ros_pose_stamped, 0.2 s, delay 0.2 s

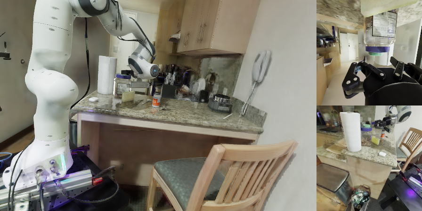R 579 279 194, 25 95 -19, -97 26 0, 87. Camera -199 -658 336, 75 60 -28, 65 -75 15
pose: {position: {x: 0.5789, y: 0.2792, z: 0.1944}, orientation: {x: -0.471, y: 0.613, z: 0.388, w: 0.503}}
gripper: {position: 0.0868}

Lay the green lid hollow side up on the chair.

pose: {position: {x: 0.5870, y: 0.3123, z: 0.1927}, orientation: {x: -0.448, y: 0.581, z: 0.414, w: 0.539}}
